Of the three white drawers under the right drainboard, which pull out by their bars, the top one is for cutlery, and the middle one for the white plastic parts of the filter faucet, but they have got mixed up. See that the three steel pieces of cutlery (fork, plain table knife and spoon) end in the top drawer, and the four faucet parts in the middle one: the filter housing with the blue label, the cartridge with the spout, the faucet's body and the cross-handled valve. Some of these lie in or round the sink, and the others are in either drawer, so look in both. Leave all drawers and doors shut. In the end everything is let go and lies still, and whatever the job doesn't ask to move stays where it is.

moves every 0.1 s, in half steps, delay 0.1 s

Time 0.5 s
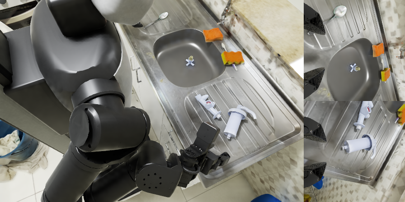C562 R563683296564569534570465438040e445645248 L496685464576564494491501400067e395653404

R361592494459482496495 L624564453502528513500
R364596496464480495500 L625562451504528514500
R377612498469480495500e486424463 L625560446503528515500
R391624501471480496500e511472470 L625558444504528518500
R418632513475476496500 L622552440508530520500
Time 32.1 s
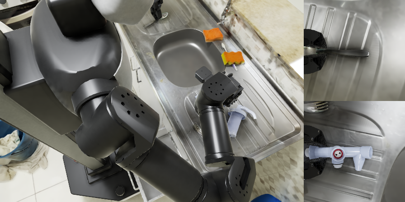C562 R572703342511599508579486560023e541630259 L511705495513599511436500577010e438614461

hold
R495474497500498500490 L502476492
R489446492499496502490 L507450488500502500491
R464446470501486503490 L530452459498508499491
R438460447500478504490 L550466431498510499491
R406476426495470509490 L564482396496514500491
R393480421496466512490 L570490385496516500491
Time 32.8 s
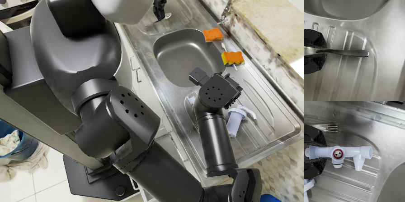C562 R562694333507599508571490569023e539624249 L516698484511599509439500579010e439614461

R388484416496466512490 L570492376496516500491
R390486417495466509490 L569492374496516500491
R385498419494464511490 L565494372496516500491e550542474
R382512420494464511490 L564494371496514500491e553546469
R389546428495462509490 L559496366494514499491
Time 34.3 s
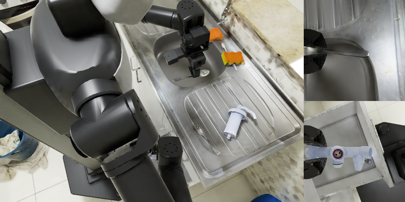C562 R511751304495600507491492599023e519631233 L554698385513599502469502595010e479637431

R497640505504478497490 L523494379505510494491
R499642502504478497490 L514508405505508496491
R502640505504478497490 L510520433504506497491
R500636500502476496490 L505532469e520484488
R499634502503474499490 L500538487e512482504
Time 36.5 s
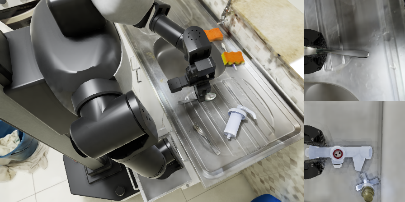C562 R510812307495599513460486590023e504663284 L558704360516599505476500597010e491633419

R501500498500500500512 L500500500500500500512
R499498502502500501505 L500500500500500500505
hold
hold
hold
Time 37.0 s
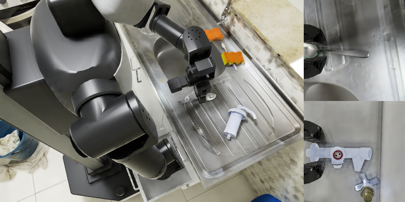C562 R510812306495599513459486590036e505662281 L558704360516599505476500597022e491633419

hold
R504468497 L498474504
R505434491 L496448507
R510404494502498501500 L489450537499500502500
R503390506504494502500 L474468566499502506500e481470562
R499376515505486503500 L458480602500502509500e463466582
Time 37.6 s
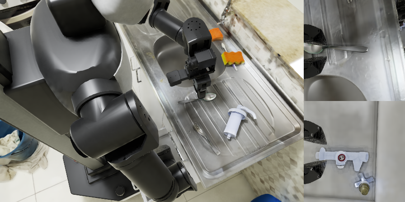C562 R511799303494599511457487590036e514655262 L555697364514599503476500597022e490630424

R496366512505478503500 L449484618502502510500
R500362513505476503529 L441486625502500510500
R499362511504476502529 L440482622501502507500
R501362512504478500521 L437480620503502508500
R502362513504480500508 L436480618503500508500
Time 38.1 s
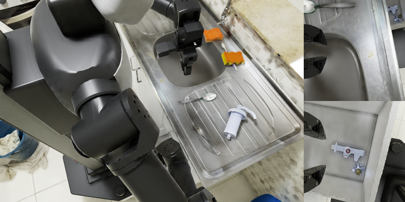C562 R509765304490599512441485579060e524637242 L540693393505600503479498598022e476623444

R508362511504482500500 L434478617503500508500
R513362514505484498500e504436457 L432476616503498508500e426452554
R520362513506484497500e500438462 L431476613503498506500e426452547
R524364515506486497500 L427476613505500507500
R535366516505486494500 L428478602505500507500
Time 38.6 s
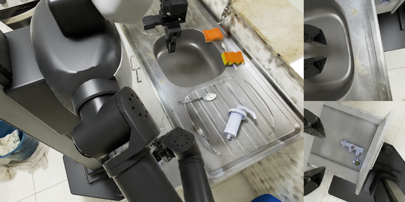C562 R510730305487598512429482568065e527620231 L522687422497600505479495598022e458613458

R544368519506486492500 L433478593504498505500
R565378523507486490500 L451484567
R583386528508486489500 L470488545504498502500
R608410534510488485500 L487492520
R626432539511490483500 L496496507
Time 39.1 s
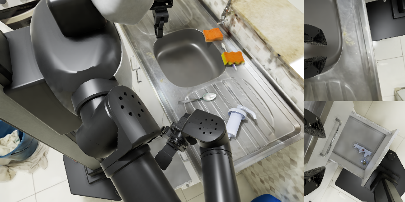C562 R524700309491598515419484556065e531607229 L509683439494600507479491597022e445607462

R632452540509494487500
R636462542508494489500
R640470540505496487500e542522554
R639474541502496488500e544522562 Le504486502
R635478544501498489500 Le504484502
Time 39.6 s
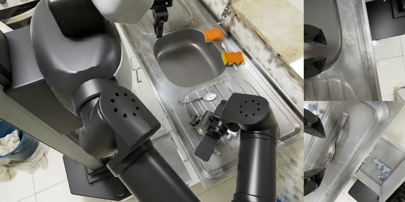C562 R556690318500598520413490549065e540607239 L509683439493600507479491597022e445606462

R636474542498498490500
R624472538496498491500
R615472538496498491500
R583478528e530468554
R555484515497500496500
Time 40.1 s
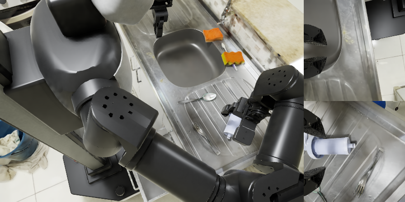C562 R587685327506598517411497546065e551608257 L509683440493599508479491597022e445605463

R528494503
R507498504
hold
hold
R496526498498496499500
R490552497498494499500
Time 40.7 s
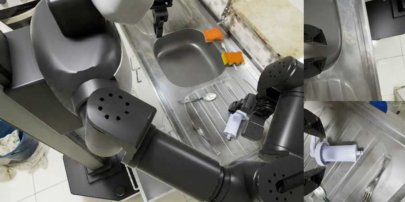C562 R592684329508598516411500546065e553605261 L509683439493599508479491597022e445604463

R486570497
R491574495e497504496
R493566496e501498498
R497554489
R501528494500500500460
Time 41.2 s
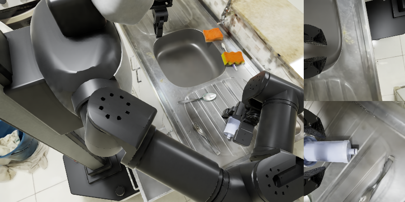C562 R591700329508598516410500544065e552607261 L509683439493599508479491597022e445604463

R496510498499500502460
R500502500500500500460
R500500500500500500460
R500500500500500500460
R498500499500500500460
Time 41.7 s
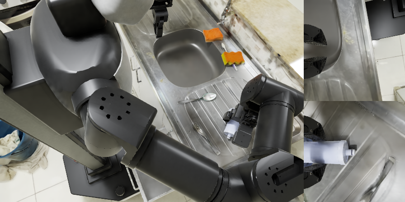C562 R591702329508598516410500544047e552608261 L509683439493599508479491597022e445604463

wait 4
R492474498
R488448498
R459448496504498502490
R423464491e487478452
R390480478502498505490e477480440
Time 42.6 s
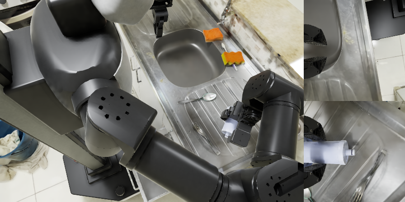C562 R583694327506598517410498544047e550606256 L509683439493599508479491597022e445604463

R374484472503496508490
R367486473503498508490
R365490472500498509490
R363494473500498509490
R365494474498500508490
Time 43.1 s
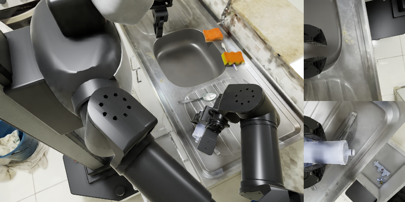C562 R551690321500598518410492543047e543603241 L509683439493599508479491597022e445604463

R359500471497500510490
R360504474497502510490
R361518472494504511490
R361532472494506511490
R374562477493510510490e475552491
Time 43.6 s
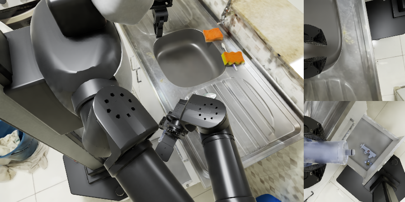C562 R517692315494599516412487547047e535605233 L509683439493599508479491597022e445604463

R386584481491512509490e478570504
R410606491491516509490
R430622495492516507490
R462634500493518501490
R476638503494518499490
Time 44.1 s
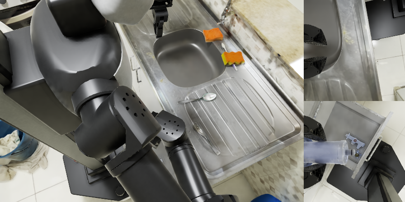C562 R497717313492599511420487559047e530622235 L509683439493599508479491597022e445604463

R490638506495518497490
R498638508495518497490e465576536
R505638512496518495490e462574539
R514636516497522492490
R522634518498520490490
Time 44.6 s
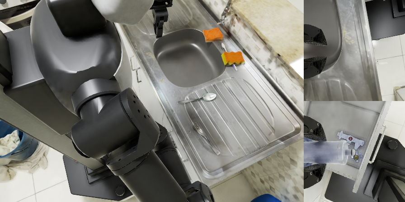C562 R497752316497600509432492573047e523640245 L509683439493599508479491597022e445604463

R526632518498518490490
R536632521498520490490
R540630523499522488490
R548624525501522485490
R546618524501522485490
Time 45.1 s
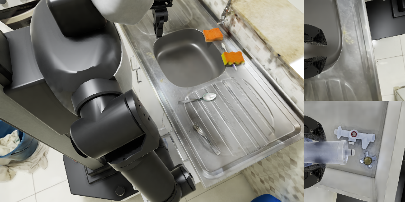C562 R505786323508599509446497584047e513656263 L509683439493599508479491597022e445604463

R537596515498516490490
R523576508498510495490
R518558500498504495490
R508546497
R505524496
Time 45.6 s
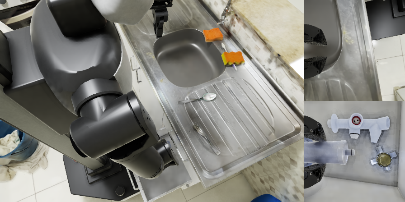C562 R511807327515599508455499589047e502664284 L509683439493599508479491597022e445604463

R503506495
R504500497
R504500500
hold
hold
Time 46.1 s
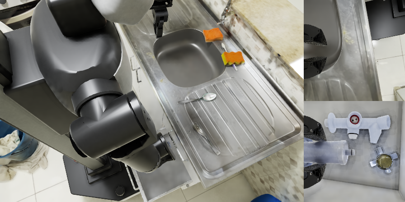C562 R511809326515599507455500589047e499664289 L509683439493599508479491597022e445604463

hold
hold
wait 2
R500500500500500500514
R500500500500500500514
R500500500500500500512
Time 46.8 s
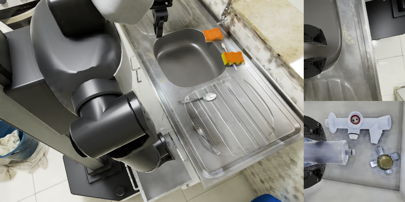C562 R511809326516598508455500589051e499664289 L509683439493599508479491597022e445604463

R500500500500500500505
hold
hold
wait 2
R495468497
R489434494
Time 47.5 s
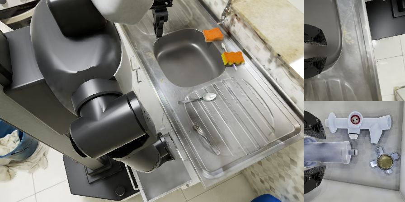C562 R511808326516598507455501589060e500664287 L509683439493599508479491597022e445604463

R488412493504502502500
R483404502506504501500
R491420500516518499500
R495438497525532500500
R497442480530544498470
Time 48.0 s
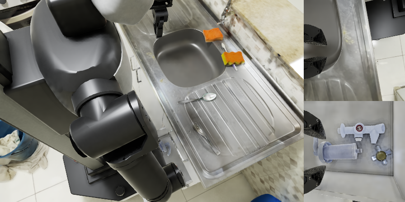C562 R510788325519597513462495593060e507658262 L509683439493599508479491597022e445604463

R497436480535554498470
R495432470537556499478
R497426471539556498492
R500422466537556499500
R500418466537554499500
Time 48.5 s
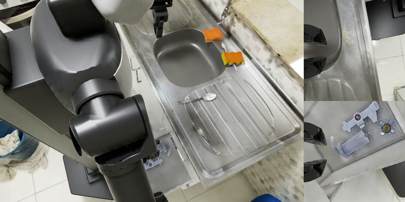C562 R513769320535588533508462592031e497651241 L509683439493599508479491597022e445604463

R506412467538554497500
R507412465537556499500
R516410470537558499500
R524410472535558498500e436472471
R532416478533554497500e439476479
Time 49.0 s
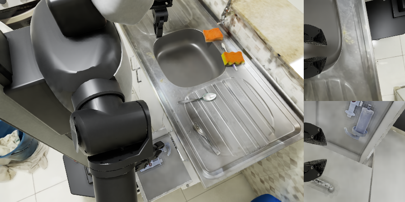C562 R517746313557573539545433559030e484643230 L509683439493599508479491597022e445604463

R535424480530550498500
R530444486521536500500
R523464492513526500500
R512484495507514499500
R504496497
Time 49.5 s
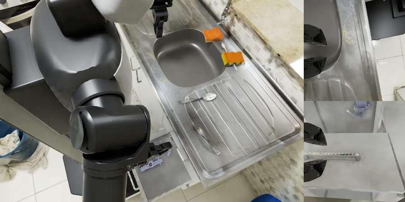C562 R525731310570564531558423527030e474640228 L509683439493599508479491597022e445604463

hold
hold
hold
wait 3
R518516509
R538532518499498502500
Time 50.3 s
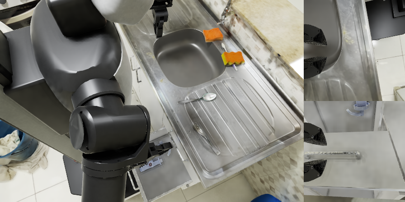C562 R525732310570564531559423526030e473641228 L509683439493599508479491597022e445604463

R547532518
R543526516
R522516509500500500470
R511504501500500500470
R503500499500500500480
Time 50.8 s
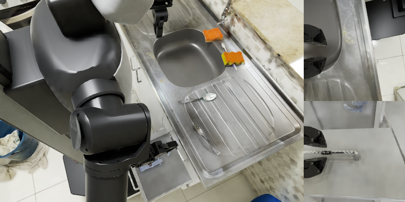C562 R533737314570564531559423526015e476645232 L509683439493599508479491597022e445604463

R501502498499500502492
R501502498499500502492
R501502498500500500492
hold
hold
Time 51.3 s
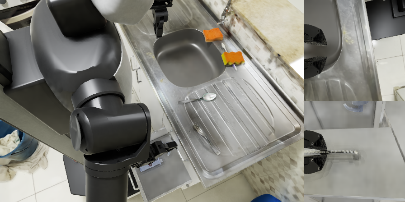C562 R533737314570564531559424526009e476645231 L509683439493599508479491597022e445604463

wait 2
R481502490
R463502480
R431502468
R411502458
R400502454
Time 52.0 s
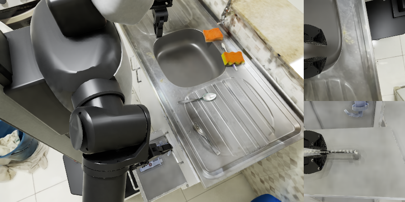C562 R524737310570564532558423525009e472642230 L509683439493599508479491597022e445604463

R400502454
R402502455
R402502455
R402502455
R402502455
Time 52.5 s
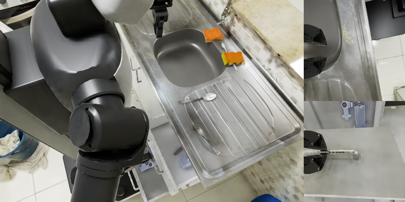C562 R501737300570564532558423525009e462635226 L509683439493599508479491597022e445604463

R402502455497500501491e448472500
R400502454e448472504
R402502455
R403502456
R425502467
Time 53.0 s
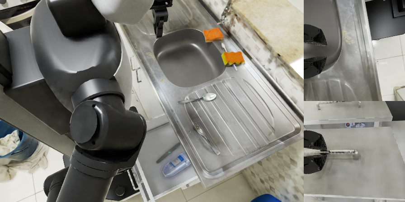C562 R478737289571563531558423525009e451628226 L509683439493599508479491597022e445604463

R445502476
R473502488
R488502493
R495502497
R495502497
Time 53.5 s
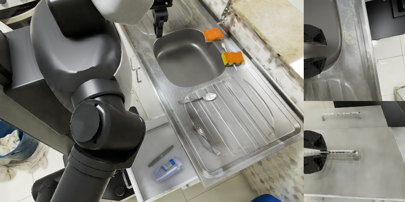C562 R469737286571564531558423526009e448626227 L509683439493599508479491597022e445604463

R495502497
R495502497
R495502497
R495502497
R496502498
R496502498
R496502498
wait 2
R498502499498500499517
R501500498500500500517
R479478489500498500514
R462450487501498498506
R477426497504482502500
R506410510504466505500
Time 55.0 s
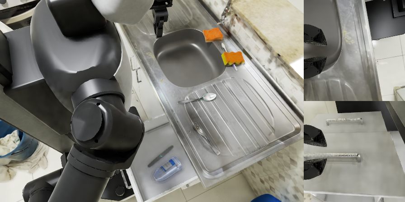C562 R463732282568566532559425529025e450621224 L509683439493599508479491597022e445604463

R543394530506450505534
R559380556507442508534
R579392578503446506525
R583408596503452508509
R599436609501458503500
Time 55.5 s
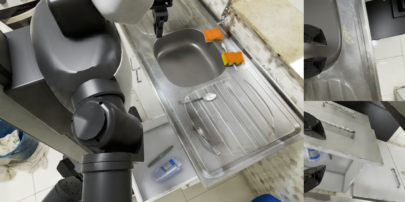C562 R474709292540572556548431554058e482607211 L509683439493599508479491597022e445604463

R608458613498462499500
R621470613496466495500
R629472615495466493500
R634468611495468493500
R643460607493468492500
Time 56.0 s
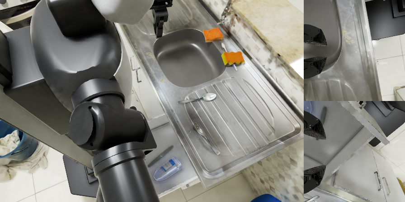C562 R496705315515580558531441574059e508603214 L509683439493599508479491597022e445604463

R645446599489468490500
R654432594489470487500
R654436590484472487500
R660442591482474486500e519686598
R653456603477476488500e574668661
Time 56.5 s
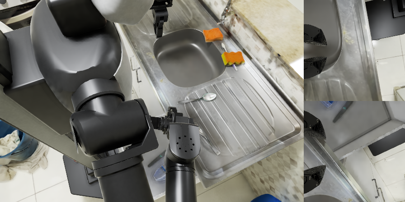C562 R525697333498591542506458591059e514620224 L509683439493599508479491597022e445604463

R644472608468476488500
R616480611463476489500
R602482606456478488500
R573486581466482491500e594456651
R551486558477488492500e569442597
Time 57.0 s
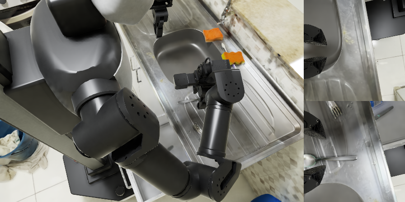C562 R553693355497600507484492598059e535642268 L509683439493599508479491597022e445604463

R533492524488494493500
R510494515
R506498505
R504496505
R504496505
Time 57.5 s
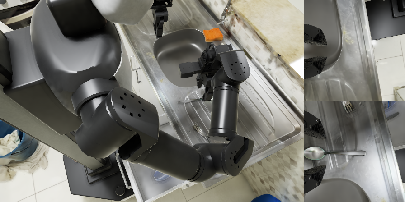C562 R558693360499600499481501598059e543636279 L509683439493599508479491597022e445604463

R503496506
R504496505
R504498502
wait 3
R502520501
R502540501
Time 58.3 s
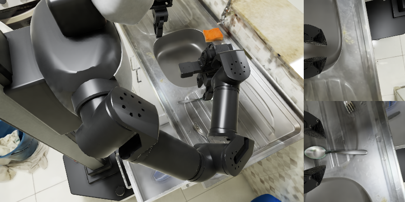C562 R558693361500600500480500598059e543635279 L509683439493599508479491597022e445604463

R497554496
R496554498e511486492
R497546496e515478492
R503534490
R500518496500500500460
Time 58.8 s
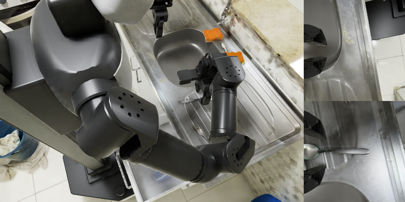C562 R558704361500600500480500598059e544634278 L509683439493599508479491597022e445604463

R501506498500500500460
R501502498500500500460
R498498499500500500468
R498498499500502500480
R498500499500502500491
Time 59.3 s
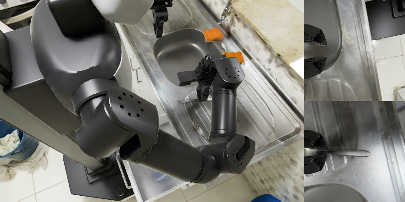C562 R559705360501600501480500598010e544634278 L509683439493599508479491597022e445604463

R498500499500500500491
R498500499500500500491
hold
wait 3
R497472496
R493446492499498502491
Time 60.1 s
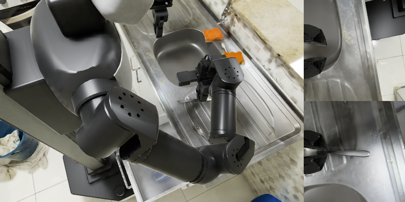C562 R558704360501600500481500598010e544634276 L509683439493599508479491597022e445604463

R465446472503492508491
R441460449505490512491e509466432
R417472425504488514491e502460411
R407472415501484514491
R396474414501484516491
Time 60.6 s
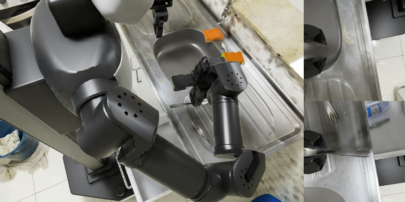C562 R545693347492600502474496596010e544627263 L509683439493599508479491597022e445604463

R395474415501484514491
R394476417501484514491e477462420
R393480419501486516491e474458425
R392496418497486514491
R387506422496488512491
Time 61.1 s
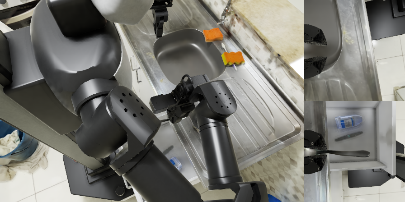C562 R519688326480598501462491592010e538620243 L509683439493599508479491597022e445604463

R398538435495490509491
R412566444495492509491
R436600462495494504491
R461618479496498498491
R486628497497502494491
